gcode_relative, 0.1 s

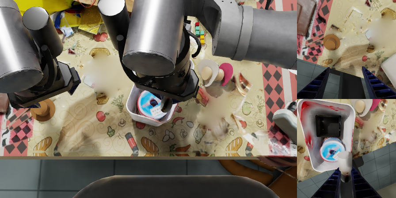R 310 -67 166, -6 -16 -99, -33 -93 17, 21. L 322 172 122, 0 0 -100, 39 -92 0, 70. Camera 148 1 858, 23 -4 -97, -1 -100 4

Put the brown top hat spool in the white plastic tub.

T1 G91 G1 X-1.8 Y-0.8 Z-0.7 A0.0 B0.2 C-0.1 S0.0
T2 G91 G1 X-0.3 Y8.0 Z-9.0 A-0.2 B0.3 C0.1 S68.4
